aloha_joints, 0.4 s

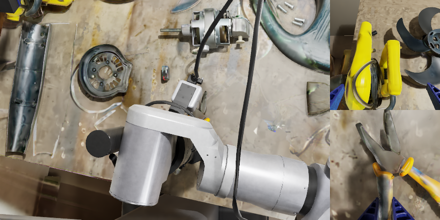R joints -24 -27 64 -124 -16 103 7, 170 -78 56, 17 -5 -98, -35 -94 -1, 17. L joints -8 9 8 -137 14 84 93, 437 228 261, 79 -10 -60, -14 -99 -1, 103. Camera 148 -200 849, 9 20 -97, 2 -98 -20
[-0.137, 0.154, 0.134, -2.389, 0.242, 1.467, 1.620, 1.00, -0.411, -0.479, 1.118, -2.165, -0.274, 1.793, 0.121, 0.16]

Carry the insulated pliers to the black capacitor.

[-0.137, 0.154, 0.134, -2.389, 0.242, 1.467, 1.620, 1.00, -0.525, -0.420, 1.177, -2.089, -0.285, 1.763, 0.125, 0.00]
